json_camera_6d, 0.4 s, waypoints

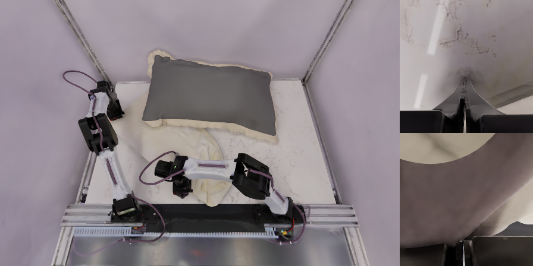R -74 265 926, -3 46 89, 100 0 3, 0. L -424 -66 1157, -3 29 96, 92 -36 13, 0. Camera 977, -4 -49 -87
{"right": {"position": [-0.074, 0.265, 0.926], "rotation": [-0.015, -0.886, 0.463, 0.999, 0.002, 0.035], "gripper": 0.000}, "left": {"position": [-0.424, -0.066, 1.157], "rotation": [-0.381, -0.887, 0.262, 0.924, -0.358, 0.135], "gripper": 0.000}}

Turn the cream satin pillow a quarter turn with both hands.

{"right": {"position": [-0.014, 0.267, 0.918], "rotation": [-0.004, -0.881, 0.473, 0.998, 0.023, 0.050], "gripper": 0.000}, "left": {"position": [-0.394, -0.014, 1.107], "rotation": [-0.481, -0.819, 0.313, 0.877, -0.449, 0.170], "gripper": 0.000}}
